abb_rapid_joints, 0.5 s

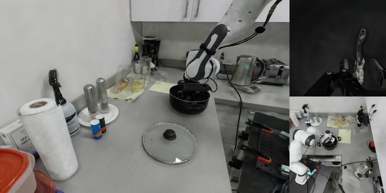R joints -6 34 -7 -125 8 159 33, 535 -129 18, 0 0 -100, 78 62 0, 40. Camera 255 647 491, 56 -68 -47, -77 -64 1
MoveAbsJ [-6.1,33.9,-6.9,-124.7,7.6,159.0,33.1], vmax, fine, tool0;
g_MoveTo 40.0;

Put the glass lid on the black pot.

MoveAbsJ [-2.9,25.6,-9.5,-127.5,6.3,153.1,35.0], vmax, fine, tool0;
g_MoveTo 40.3;
